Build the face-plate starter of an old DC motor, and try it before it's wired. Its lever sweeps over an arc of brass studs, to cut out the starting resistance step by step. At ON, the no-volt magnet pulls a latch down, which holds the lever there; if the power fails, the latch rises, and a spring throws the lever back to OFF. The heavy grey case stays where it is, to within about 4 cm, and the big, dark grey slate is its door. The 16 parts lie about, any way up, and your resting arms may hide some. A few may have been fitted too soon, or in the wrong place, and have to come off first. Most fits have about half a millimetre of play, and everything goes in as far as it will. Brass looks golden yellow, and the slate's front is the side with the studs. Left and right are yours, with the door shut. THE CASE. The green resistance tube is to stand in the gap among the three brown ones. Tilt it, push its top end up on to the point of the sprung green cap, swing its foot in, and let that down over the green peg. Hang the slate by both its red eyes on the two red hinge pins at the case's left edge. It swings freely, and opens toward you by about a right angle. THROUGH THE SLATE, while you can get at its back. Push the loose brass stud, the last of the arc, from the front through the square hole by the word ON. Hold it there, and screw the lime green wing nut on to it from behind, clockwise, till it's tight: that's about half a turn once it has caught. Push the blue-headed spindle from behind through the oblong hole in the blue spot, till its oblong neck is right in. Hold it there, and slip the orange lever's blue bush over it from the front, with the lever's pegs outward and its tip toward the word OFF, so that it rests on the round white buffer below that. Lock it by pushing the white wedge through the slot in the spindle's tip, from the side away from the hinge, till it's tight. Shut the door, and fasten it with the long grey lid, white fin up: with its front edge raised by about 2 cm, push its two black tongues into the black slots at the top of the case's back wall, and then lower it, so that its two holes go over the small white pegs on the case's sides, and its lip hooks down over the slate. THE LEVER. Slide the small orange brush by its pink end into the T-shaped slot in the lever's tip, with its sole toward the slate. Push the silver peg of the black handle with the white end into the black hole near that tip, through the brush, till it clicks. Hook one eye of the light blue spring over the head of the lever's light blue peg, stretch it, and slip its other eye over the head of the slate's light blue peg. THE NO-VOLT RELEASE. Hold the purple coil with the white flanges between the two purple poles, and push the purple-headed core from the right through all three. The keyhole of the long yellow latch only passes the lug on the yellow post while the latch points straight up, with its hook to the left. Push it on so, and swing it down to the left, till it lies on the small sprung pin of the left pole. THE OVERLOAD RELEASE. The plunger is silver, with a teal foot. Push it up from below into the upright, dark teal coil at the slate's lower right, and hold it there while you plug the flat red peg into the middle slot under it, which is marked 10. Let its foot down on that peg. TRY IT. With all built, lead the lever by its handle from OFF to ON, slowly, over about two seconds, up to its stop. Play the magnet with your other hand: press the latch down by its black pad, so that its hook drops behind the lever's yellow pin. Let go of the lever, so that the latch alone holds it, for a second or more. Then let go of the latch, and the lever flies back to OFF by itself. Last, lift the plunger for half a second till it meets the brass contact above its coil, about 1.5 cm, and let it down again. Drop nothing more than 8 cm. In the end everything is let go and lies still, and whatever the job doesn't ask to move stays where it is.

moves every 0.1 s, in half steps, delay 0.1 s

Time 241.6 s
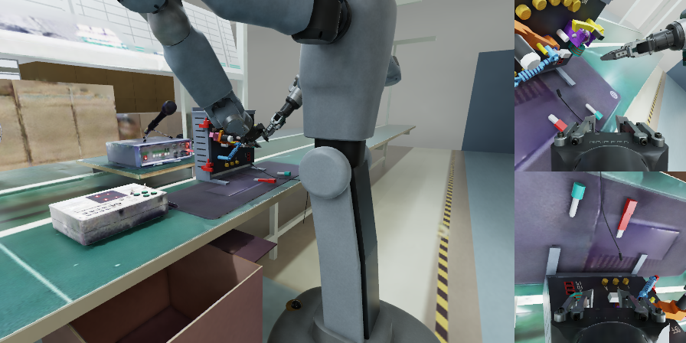C513 R508534549437577487475465410036e645464563 L509535502538542582578438495032e453448373

R495520513495492467500 L501532497502484467500
R502534499497494461500e394400568 L502534499499484467500
R505552487503500454500e376420566 L502532499498486470500
R506564477508504448500e359436563 L502528499500486471500
R509560482511504453500e370448551 L499522498498490480500
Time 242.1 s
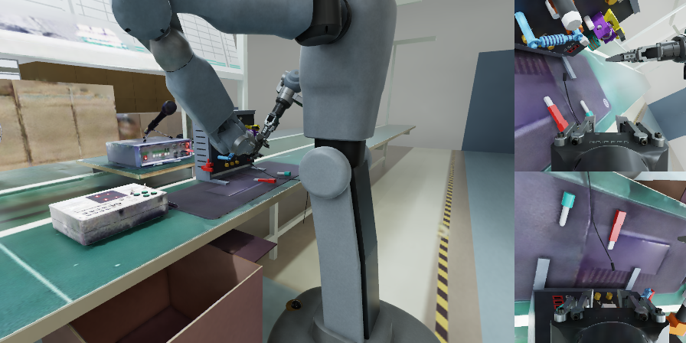C513 R505539544453585479473463411036e628459573 L510542501537529588556417504032e452458375

R509556477516504460500e375466537 L500522500499490481500
R500550471516506470500 L499520503501488477500e506538501
R498546462507506475500 L503524498500490478500e506536498
R497546461507506475496 L501522497500490478500
R498550462509508474500 L502522499500490478500
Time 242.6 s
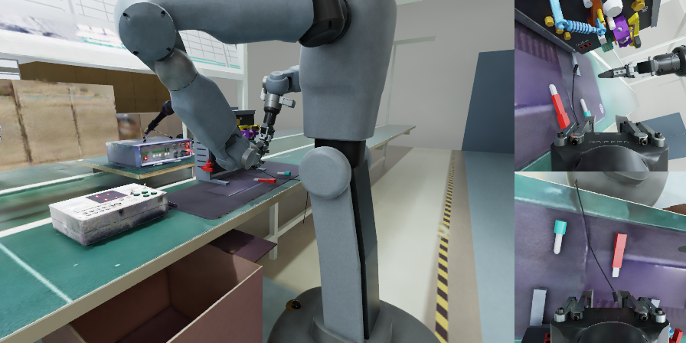C513 R506552534480597489460481410036e599455581 L511546501534522592537407508032e453466376

R499546460507506475500 L502522499498490480500
R498542470507506478500 L500518500499490481500
R497536475505504482500 L501516502501492484500
R500530478504504485500 L501516502499494488500
R500524486505504487500 L500512500499496491500
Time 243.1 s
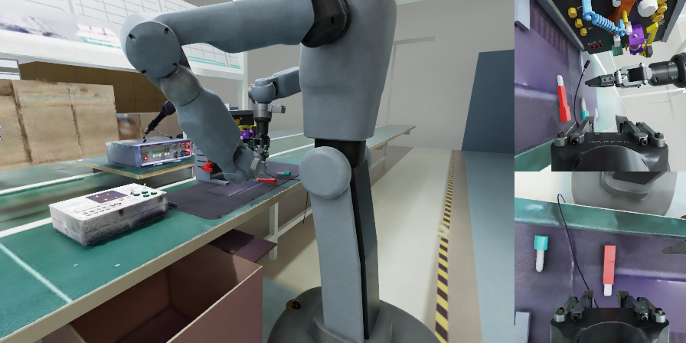C513 R505562525497600495453494412033e577459579 L511550501529516594520403511032e454473377

R501520487504502488500e453496489 L500508500502496492500
R502518492503502491500e462490490 L500508500500496493500
R499512498504502495500 L500508500
R500506500 L499506503500496493495
R502502503 L501510502501494487495
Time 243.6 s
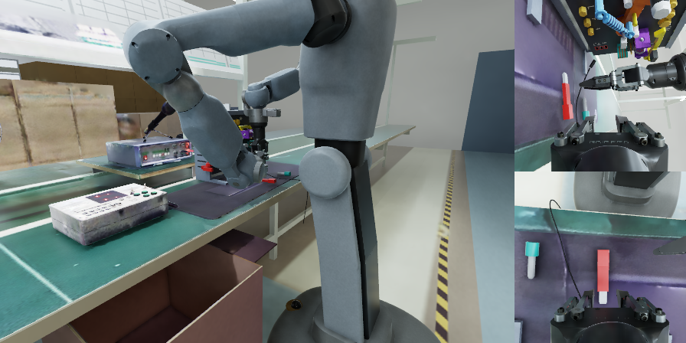C513 R505565521504600497451499413033e567458577 L511552501527515595513402511031e454476378

R503502505 L503514501500494486500
R503502505e492484498 L502516499500494486500
Re490480500 L500512500501494487500e511524495
L500510500500496493500e510516493
L497504499
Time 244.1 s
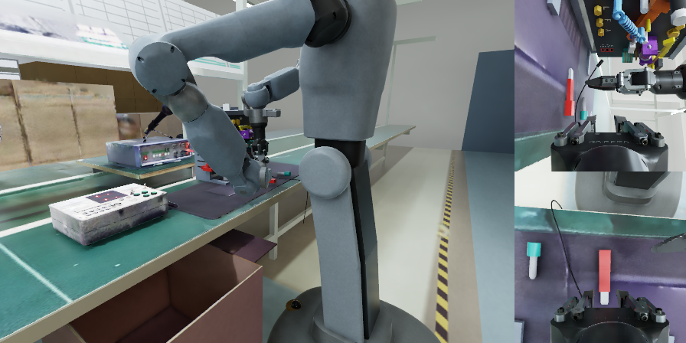C513 R505566522504600498451500413033e566457576 L512554501524511596501401511027e456480378

hold
hold
hold
hold
hold
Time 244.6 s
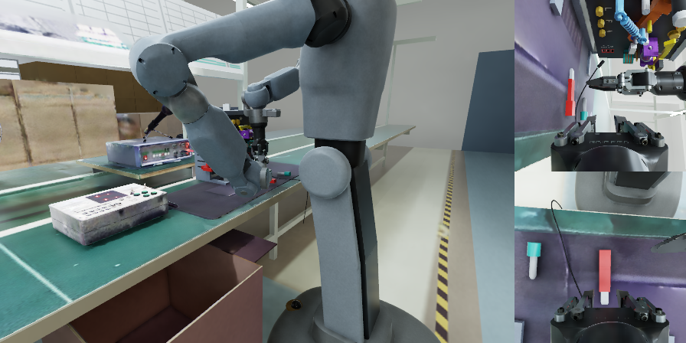C513 R505566522505600498451500413033e566457576 L512554501523511597500401511027e456481378

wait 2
R508524494
R516546489501500504500
R521550488
R516542491
R504522499500500500467
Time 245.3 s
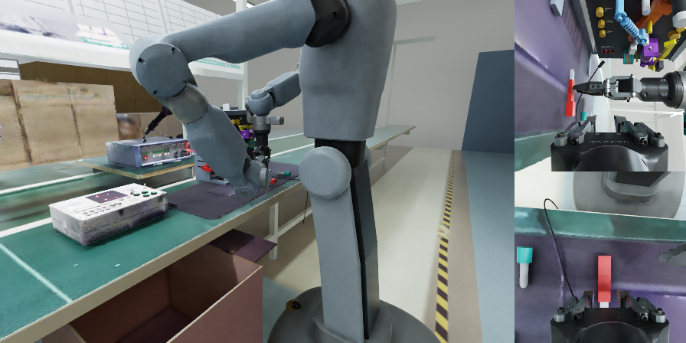C513 R507573520502600498451499413033e567460576 L511554501523511597500401511027e456481378

R503508501500500500467
R500500500500500500479
R500500500500500500482
R501500502500500500482
R501500502500500500482
R501478502
R502456499
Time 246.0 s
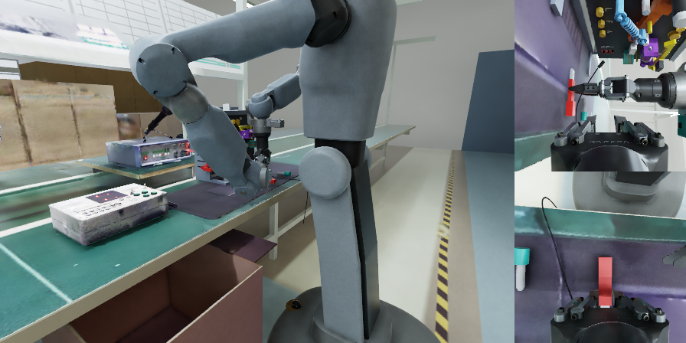C513 R508575520503600498450500413019e567461576 L511554501523511597500401511027e456481378

R496442498
R497442499
R498466501
R497488499
hold
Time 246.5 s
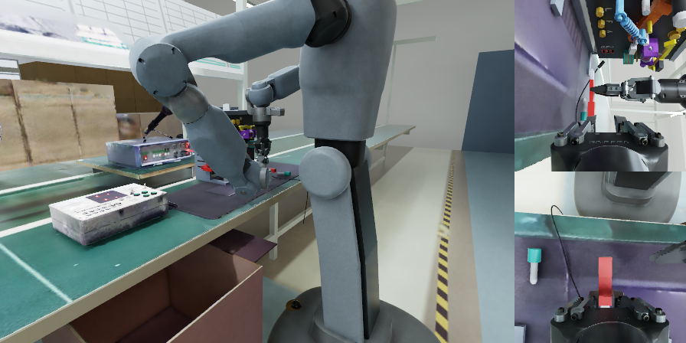C513 R507564520502600498450499413019e569455577 L511554501523511597500401511027e456481378

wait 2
R499492503497508499490 L505504521
R498486504496514501490 L508504536
R494486509497516502490 L510502539
R496488505497512502490 L508506529
R496490505497508502490 L507504524
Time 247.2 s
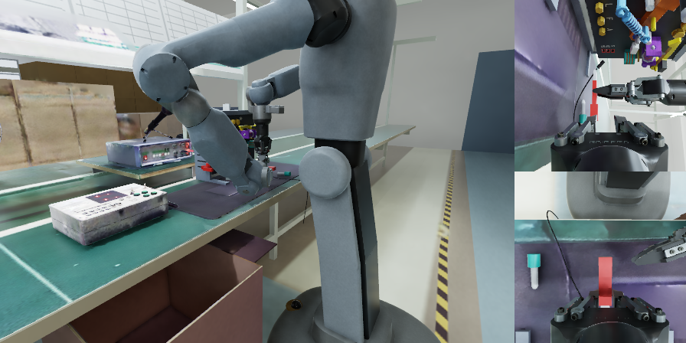C513 R507562521502600495443497418019e571455578 L513555507523511597500401511027e456484382

R497492502497506502490 L505504518
R495490503497510502490 L501502509
R495488503497512502490
R495488503497512502490
R497488502495512503490
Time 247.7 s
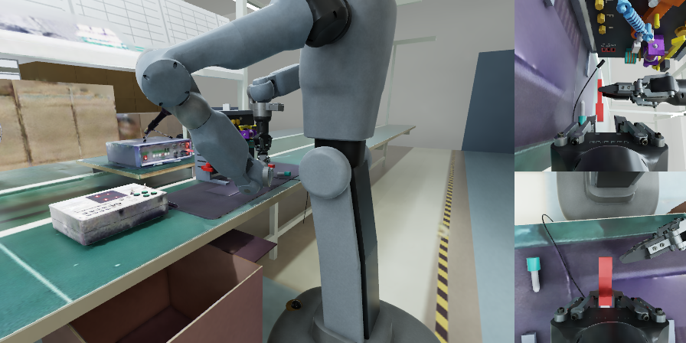C513 R507560522500600492436494423019e574454579 L513555510523511597500401511027e456485385

R496488505495512503490
R496488505497510502490e512488504
R496492501e503488501
hold
hold
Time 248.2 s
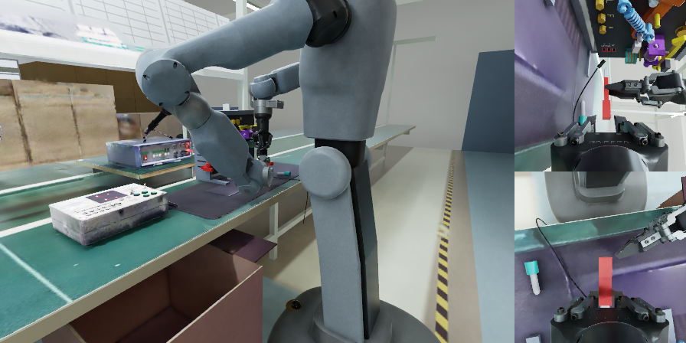C513 R506557522498599490431491428019e577453580 L513556510523511597500401511027e456485385

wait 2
L501500516
L502502528
L502498530
L500500522
L500500514
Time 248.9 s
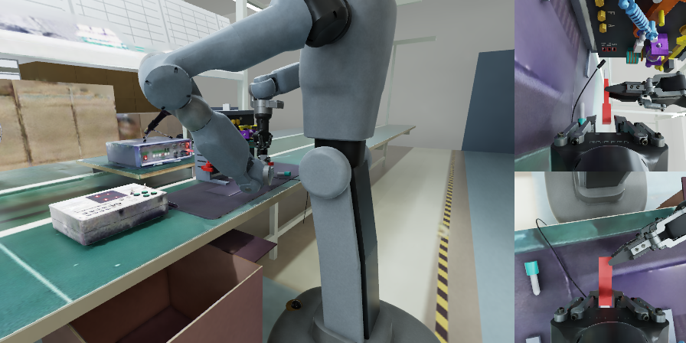C513 R506558522498599489431491428019e577453580 L514556514523511597500401511027e455487388

L501500512
L501500512
L501500512
L501502512
L501502512
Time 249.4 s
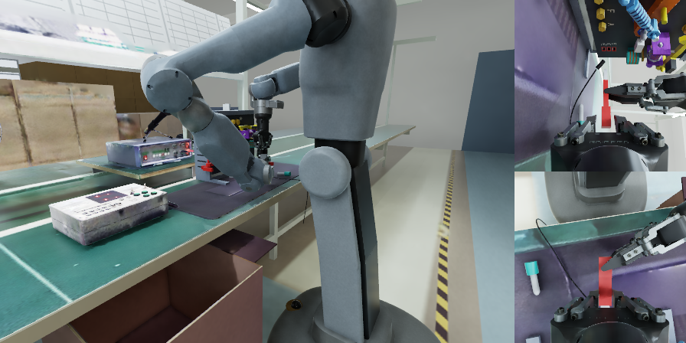C513 R506558522498599489431491428019e577453580 L514556518523511597500401511027e455488391

L502500511
L502500506500500500473
L501500502500500500473
L500500500500500500484
L500500500500500500487
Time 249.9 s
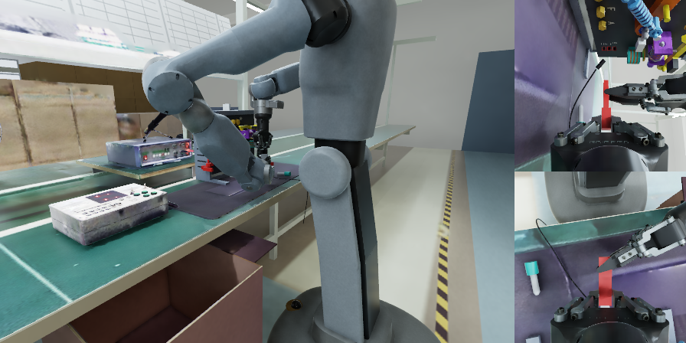C513 R506558522498599489431491428019e577453580 L515556519523511597500401511014e455489392

L500500500500500500487
L500500500500500500487
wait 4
R500500500500500500514
R500500500500500500512
R500500500500500500510
hold
hold
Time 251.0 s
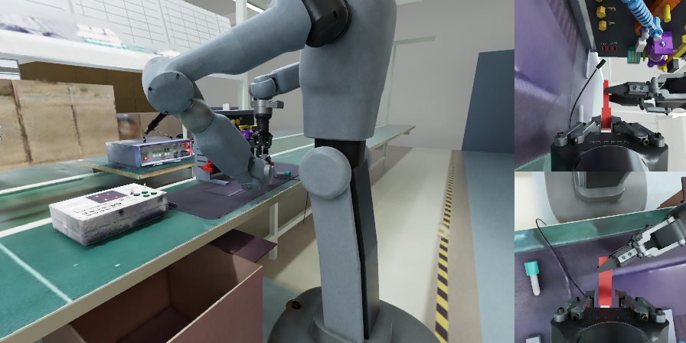C513 R506558522498599489431491428029e578452580 L515556519523511597500401511014e455489392

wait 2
R501468504
R501436509
R515448521502504499500
R536478528504506495500
R556508532504508492500
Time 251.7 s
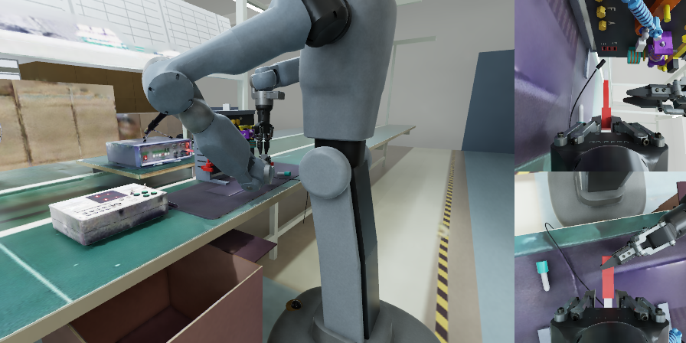C513 R509549525499599490429492430030e582449580 L515556519523511597500401511014e455489392

R559522532504508492500
R554526529503508491500
R553526527503508491500
R558528531503508491500
R555526527503508491500
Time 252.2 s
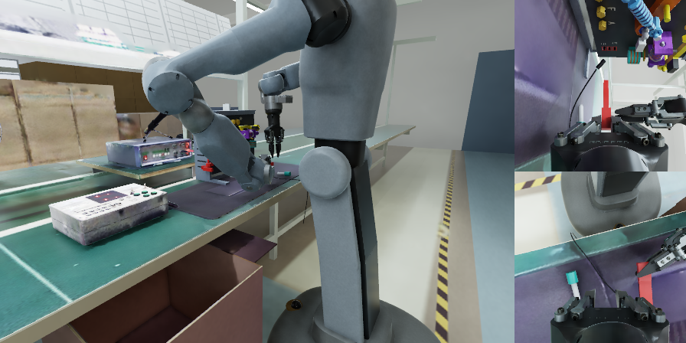C513 R522554533505600493424500435030e591449581 L515556519523511597500401511014e455489392

R549522525502508492500
R543520524503506493500e523490499
R539520522503506493500e517488500
R529514517502504496500
R522510514502504496500
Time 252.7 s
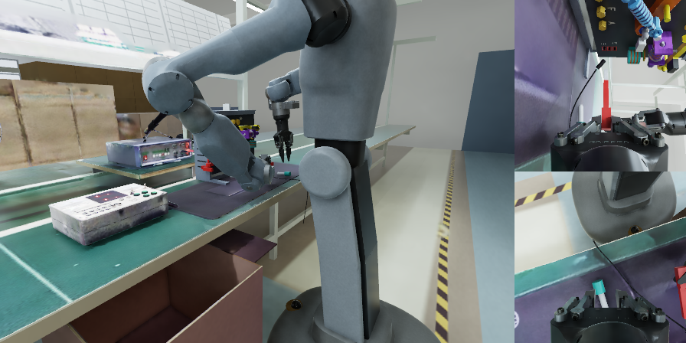C513 R533559539511599495420506440030e598448581 L515556519523511597500401511014e455489392

R513506505507548495500
R507502503511592495500
R503500501513604494500
R501500502513604494500
R500502500514604495500
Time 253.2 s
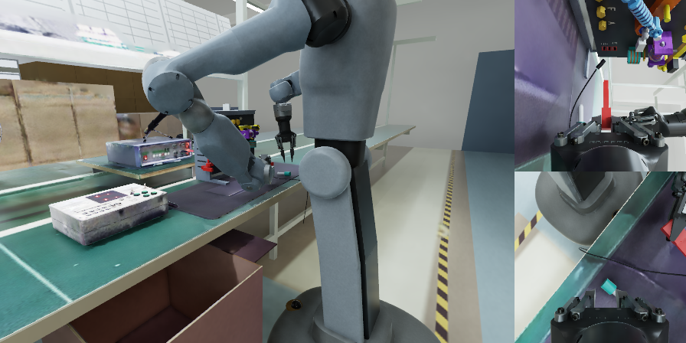C513 R536560540513599495401513502030e599448581 L515556519523511597500401511014e455489392

R508498529521608495500
R502500506509558496500e352276461
R507494542523584491500e350276438
R512492563531620488500e378316429
R513494564534644486500e400356428
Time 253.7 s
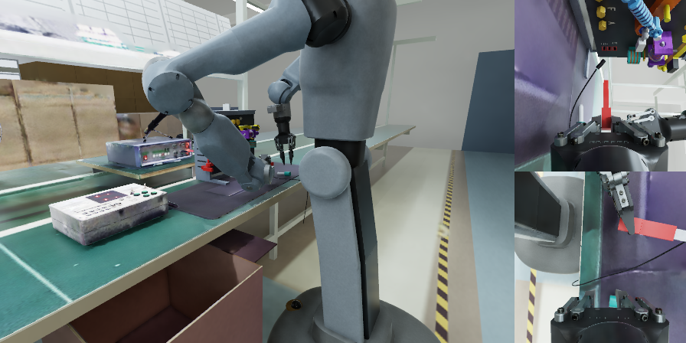C513 R534561532512599488419517556030e584428578 L515556519523511597500401511014e455489392

R514494563537660484500e431400446
R519494562538674481500e447424454
R525496558537686477500e453438460
R535496554537694472500e463454467
R540496550534702469500e543536524
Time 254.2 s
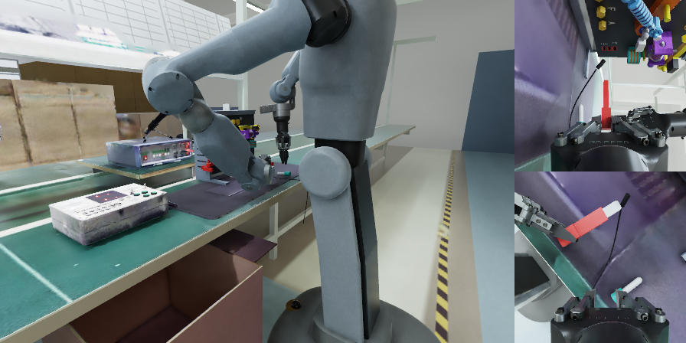C513 R530560534506599488482513598030e575415572 L515556519523511597500401511014e455489392

R545504544528662471500e553556534
R557510526517616471500e545560534
R553514510509566477500e529548524
R514514500501514494500
R496512501
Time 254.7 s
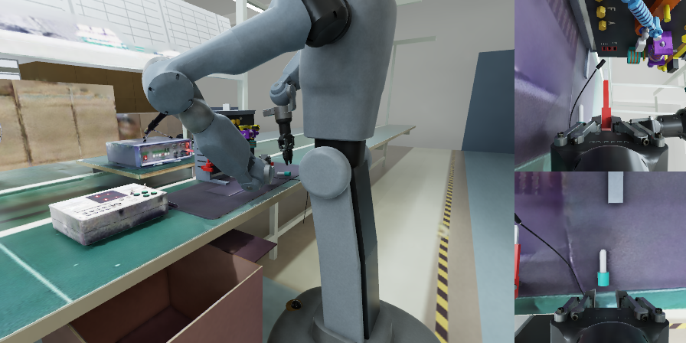C513 R536562540513599495558496581030e580422576 L515556519523511597500401511014e455489392

R497514502
R497514499e512528511
R497508499e518530512
R499504498
hold
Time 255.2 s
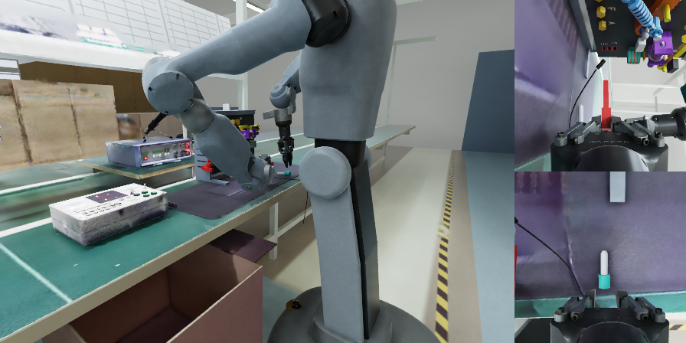C513 R536565540513599495558497581030e581427577 L515556519523511597500401511014e455489392

hold
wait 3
R495526506495500503500
R488550511493500507500
R497552509495502503500
R504542502e508542509
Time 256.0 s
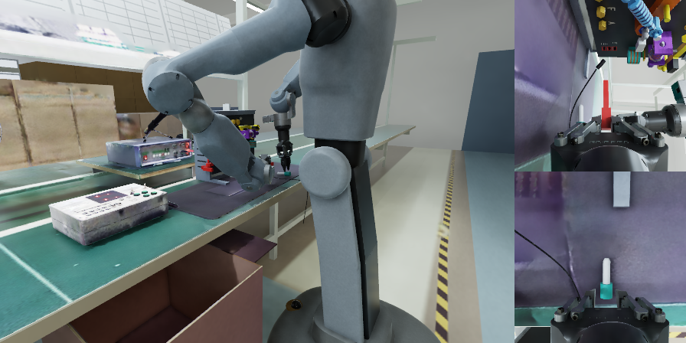C513 R534571541510599492558501582030e582431578 L515556519523511597500401511014e455489392

R503522501500500500470e512530506
R503506498498502501470
R499498498498500501481
R499500498500500500482
R499500498500500500482
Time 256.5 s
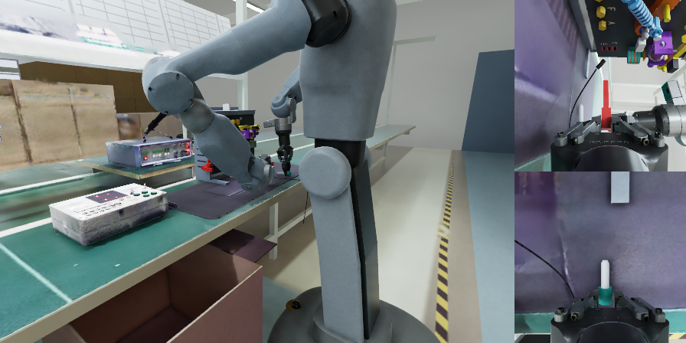C513 R534575542509599491558502581019e583435579 L515556519523511597500401511014e455489392

R502480496
R504460495
R504450495
R505450494
R505470497e527496501
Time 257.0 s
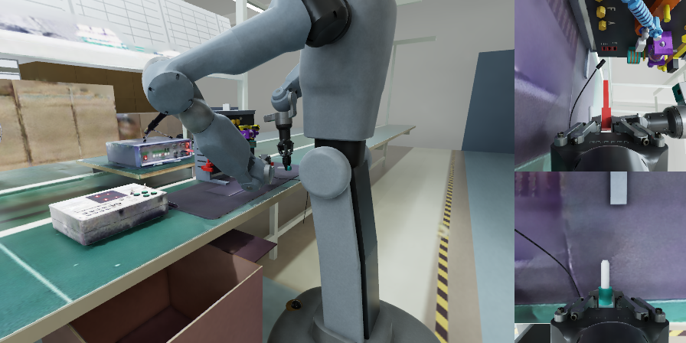C513 R535567541509599491558502581019e587432579 L515556519523511597500401511014e455489392

R503492498e517508503
hold
hold
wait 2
R497500502500494510490 L490500528503496501490
R492500506500488522490 L482502559504490499490
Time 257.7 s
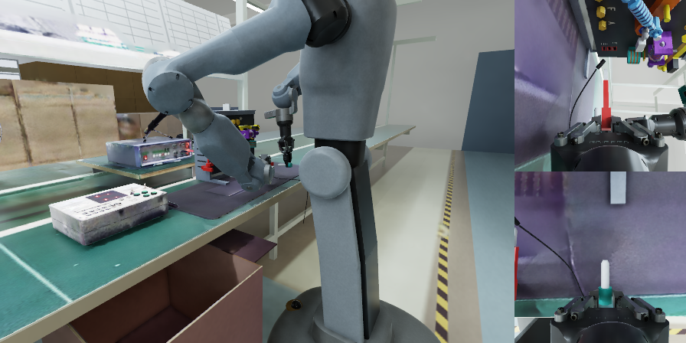C513 R535565541508599491557503582019e591432579 L514557520523511597500401511014e456490393

R497498499499488520490 L483500563507490500490
R499498498499488520490 L483504560507492500490e520542522
R494498502500488524490 L478508564504490499490e526546521
R497500499498490521490 L480506560504490499490
R496498498498488521490 L480506560504490499490
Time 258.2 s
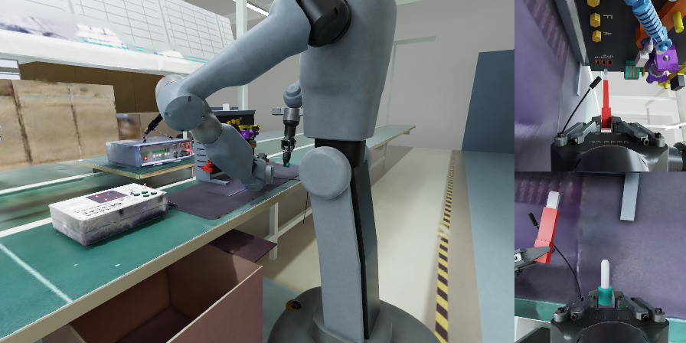C513 R532565543488599492546513588019e608435579 L510556536515505599499400505014e460499400

R495498503500486524490 L478508566504488499490
R498500501499490520490e553506488 L479504561506490501490e531544524
R496500501499488523490e556510483 L489506530503494501490e526532502
R489498505500482532490 L493510505
R492500506498484533490 L500506500
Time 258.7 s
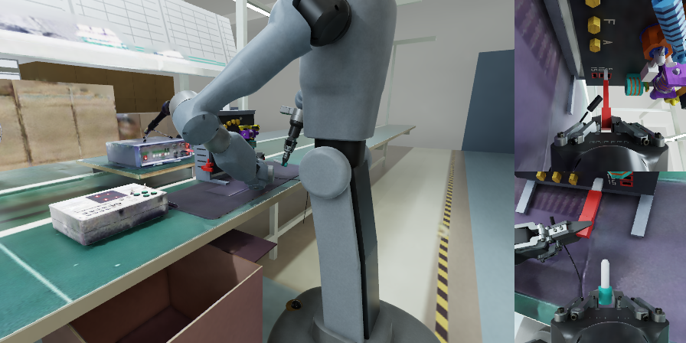C513 R530564543466594489529521593019e623439575 L506557548508501600499400501014e465506406

R491500508498484533490
R487500514501484533490
R487502516500484532490
R484502519500484532490 Le508508490
R484506526500484532490 Le508508490
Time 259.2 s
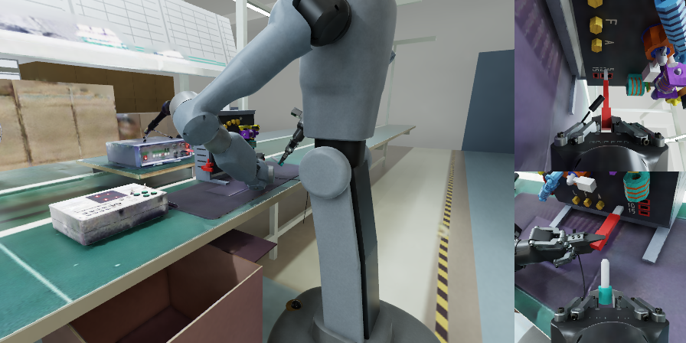C513 R525563545441578480504527596019e638446569 L506557549508501600499400501014e465506406

R481508525502484530490
R479508529502482530490
R476506529500482529490
R472510536503482529490
R466508535503482532490
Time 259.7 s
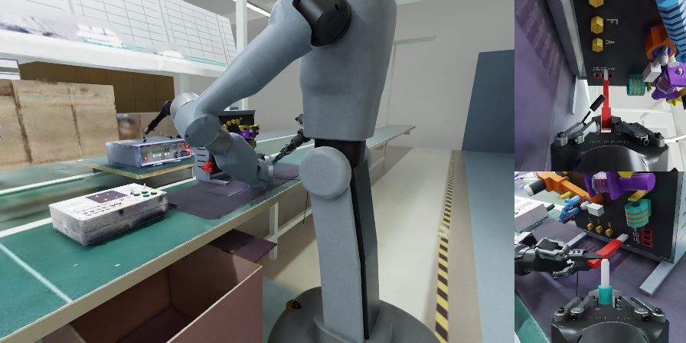C513 R517561550424556469480525595019e628446574 L506557549507501600499400502014e466507405

R467510537502482530490e435544523
R468510539503482529490e447558515
R463508542503484532490
R463508538503482532490
R465512537504482531490e494610485
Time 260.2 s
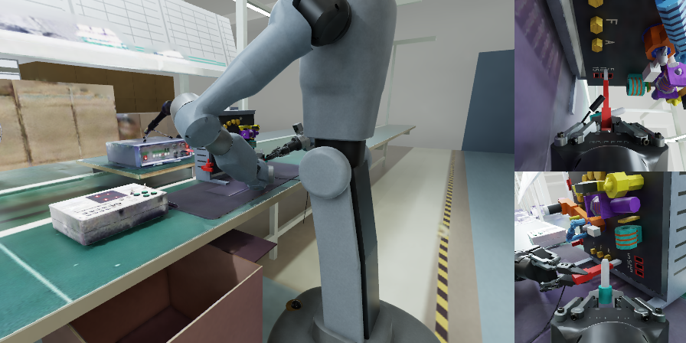C513 R507560557416531455457514589019e612458579 L506557549507501600499400502014e466507405

R480510531502492518490
R483508529501496516490e516578477
R476502521499492520490e510588472
R474502523499494520490 Le504506492
R488506521500500510490 Le506506491
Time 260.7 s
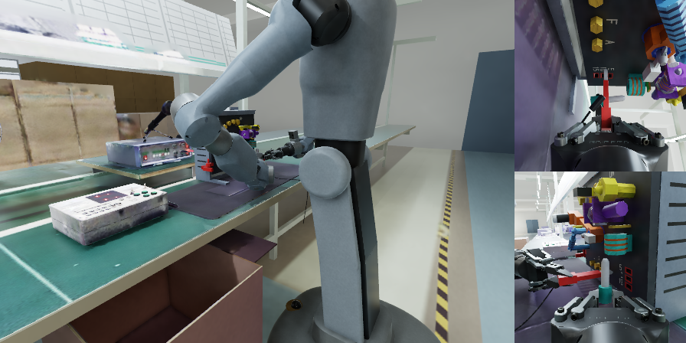C513 R500560562417514445445504584019e612478574 L506557549508501600499400502014e466508405

R489504512499506506490
R486498500499506506490
R485496493497504507490
R487494495497504507490
R488498496497504507490
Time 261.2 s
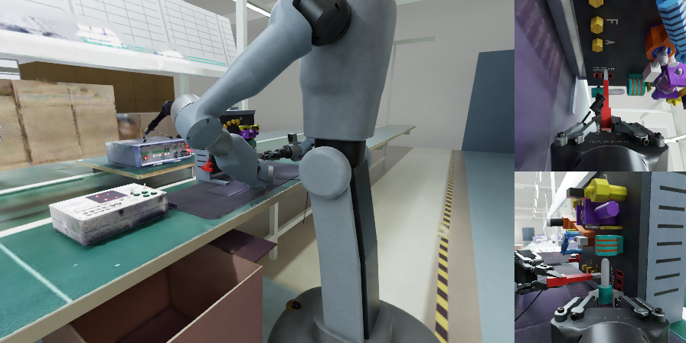C513 R497560563415509448448502586019e612486571 L506557549507501600499400502014e467508404

R488498496497504507490
R489498495498504504490
R494498499
Re509514489
Re509514489
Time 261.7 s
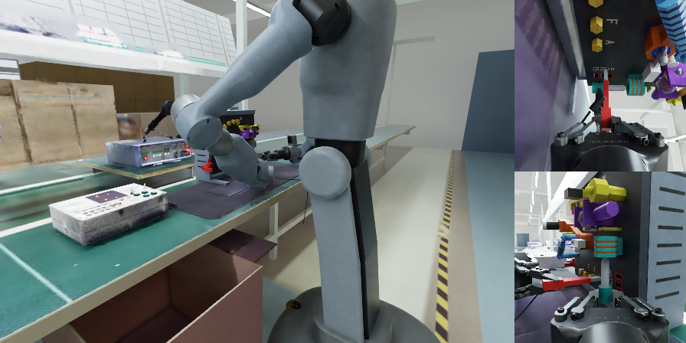C513 R495559563413505451451501587019e613490569 L506557549507501600499400502014e467508404

hold
R498502497
R498500497
hold
hold
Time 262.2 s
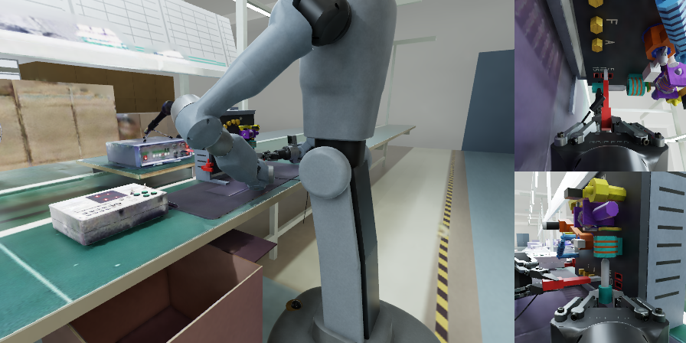C513 R495559563413505451451501587019e614492568 L506557549507501600499400502014e467508404

hold
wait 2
R499500498
R498498497501500497490
R496492498500500500490
R497486499e515514487
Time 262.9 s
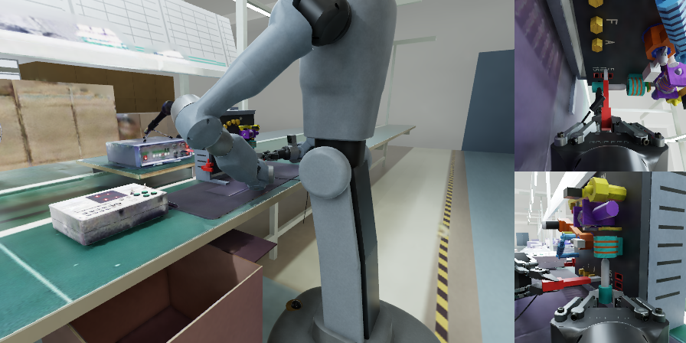C513 R494559563413506451451501587019e615492567 L506557549507501600499400502014e467508404

R497484499498500504490e517520483
R497480499496502505490
R499488498
R500494500
hold
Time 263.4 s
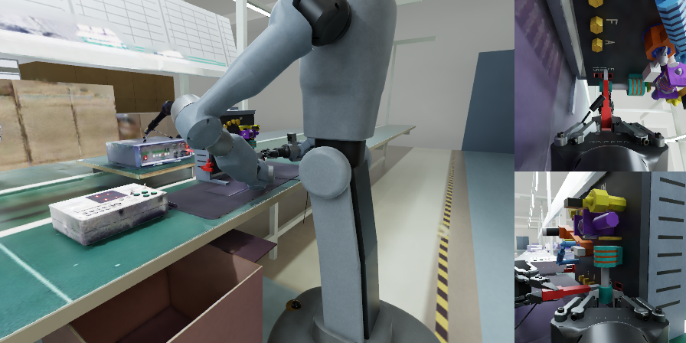C513 R494556562413503451451501587019e617493566 L506557549507501600499400502014e467508404

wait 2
R500488500
R500476500
R500470500
R498468501e520502491
R498480501e517514486 L507502514
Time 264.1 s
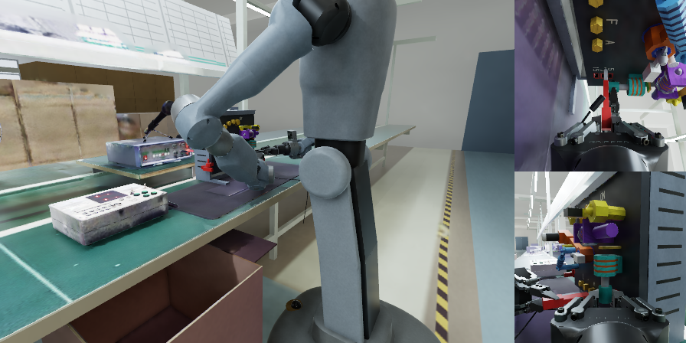C513 R494552563413503451451502587019e619491566 L506557549507501600499400502014e467508404

R500492500 L514504527
L516502530
L506502515
L504502512
Re505518487 L505502514
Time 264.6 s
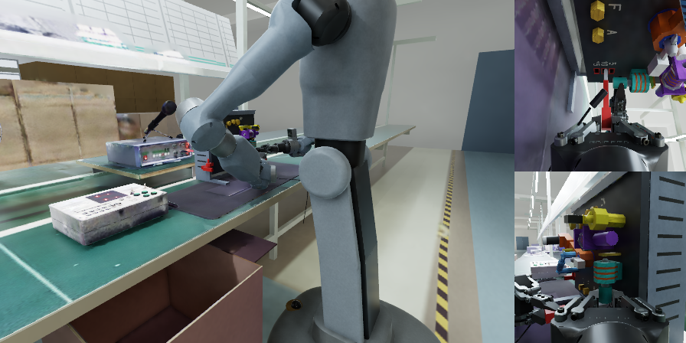C513 R494550563413503451451501587019e622493564 L509558553508501600499400502014e468510408

Re506522484 L509502516501498502490
L506502513
L508502512
L505500511
L505502511
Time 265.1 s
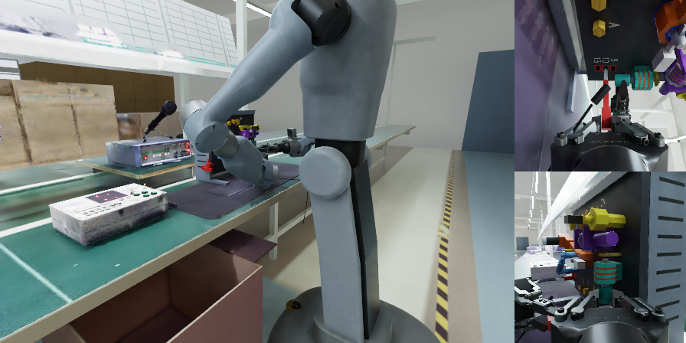C513 R494550563413503451451501587019e622495563 L510558556507501600499400501014e470512411

Re506522484 L504502509
Re504520485 L502500506e508508497
Le505506494
hold
hold
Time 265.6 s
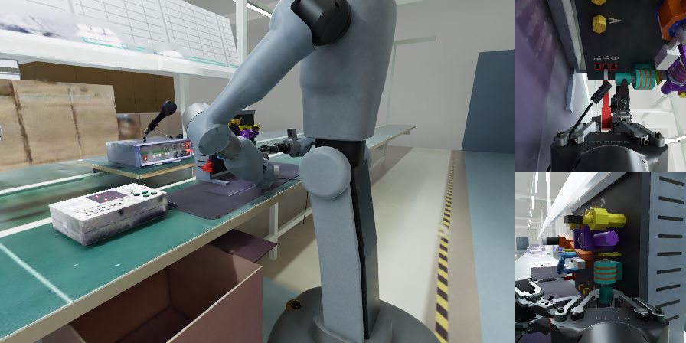C513 R494550562413503451451502587019e623497561 L511558558507501600500400501014e471513412

hold
hold
hold
hold
hold
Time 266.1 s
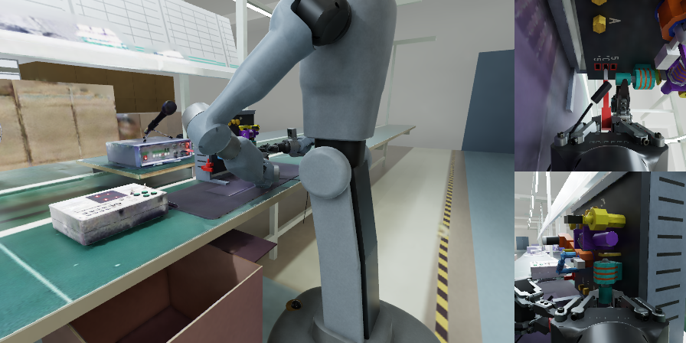C513 R494550563413503451451501587019e623497561 L511558558507501600500400501014e471513412

L496500501
L492500503498502501490
L491500504
L491498504
L495500503
L495498503
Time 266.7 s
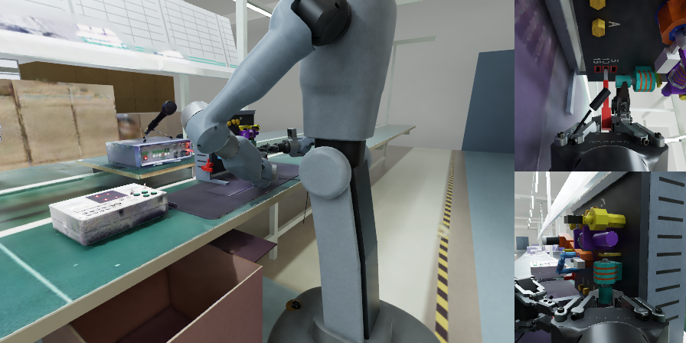C513 R494550563413503451451501587019e623497561 L510558558508502600500400502014e470512412

L495500503
L496500505
L493500505
L495496503
L493496505
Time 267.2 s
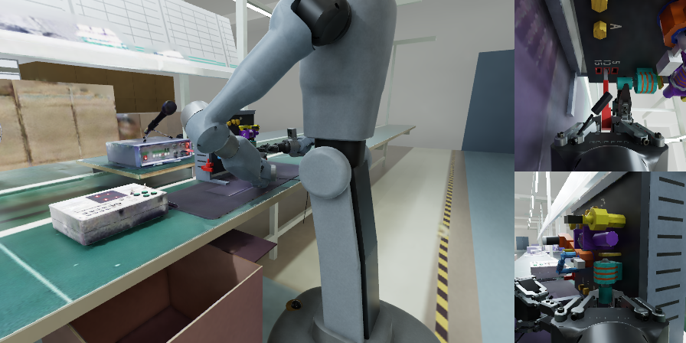C513 R494550563413503451451501587019e623497561 L509559559508502600500400502014e470512412

L493496505
L492498506
L492498506
L492500506
L495500503
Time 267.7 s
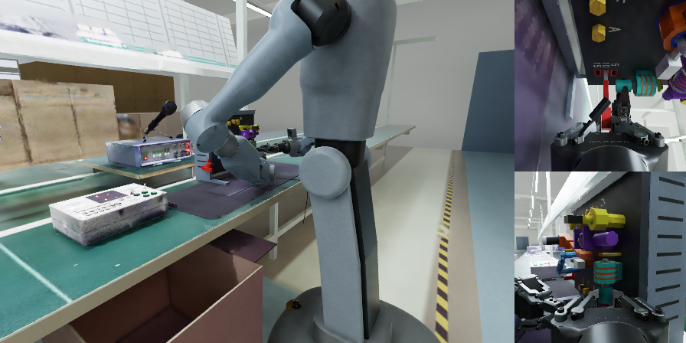C513 R494550563413503451451501587019e623497561 L508558559508502600500400502014e470512412

L497500502
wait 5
L493500505
L488498508
L488498508
L490500507
